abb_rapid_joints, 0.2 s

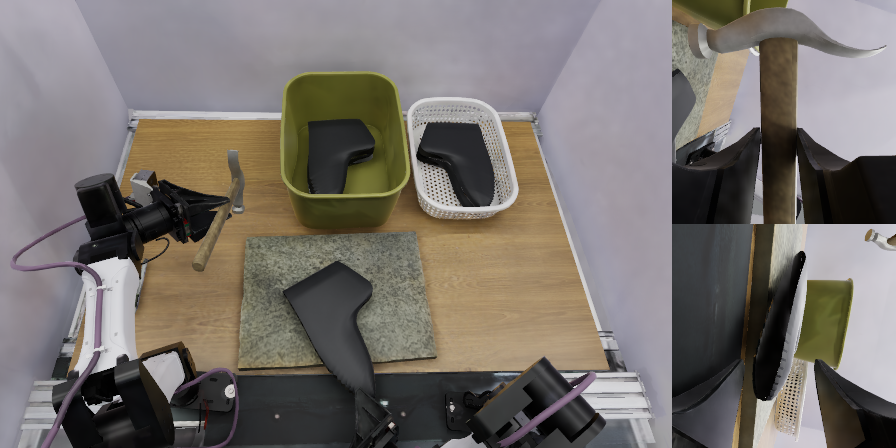R joints 130 104 23 26 77 -37, -7 -34 54, 66 73 -20, 13 15 98, 56. L joints 23 57 42 -18 63 -72, 269 241 258, 69 -67 -26, 33 -2 94, 28. Camera -169 18 940, 52 2 -85, 7 -100 2
T_ROB_R: MoveAbsJ [129.8,103.7,23.1,25.9,76.6,-37.1], vmax, fine, tool0;
T_ROB_R: g_MoveTo 56.2;
T_ROB_L: MoveAbsJ [23.0,56.8,41.5,-18.4,63.4,-71.6], vmax, fine, tool0;
T_ROB_L: g_MoveTo 28.1;

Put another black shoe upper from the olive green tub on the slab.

T_ROB_R: MoveAbsJ [130.0,103.6,22.7,25.7,76.8,-36.7], vmax, fine, tool0;
T_ROB_R: g_MoveTo 55.9;
T_ROB_L: g_MoveTo 0.0;
